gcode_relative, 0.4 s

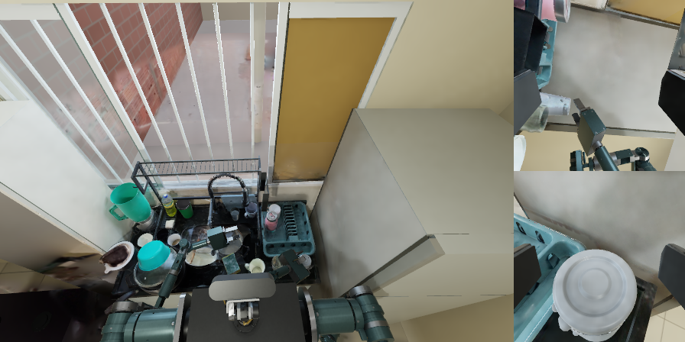R 295 -321 344, 40 -75 -52, -88 -47 1, 80. L 461 61 366, 25 -97 6, 17 11 98, 79. Camera -73 -21 1544, 65 -4 -76, -6 -100 1

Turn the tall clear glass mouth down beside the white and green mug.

T1 G91 G1 X1.0 Y0.6 Z1.8
T2 G91 G1 X0.0 Y0.0 Z0.0 A0.0 B0.0 C0.0 S80.0
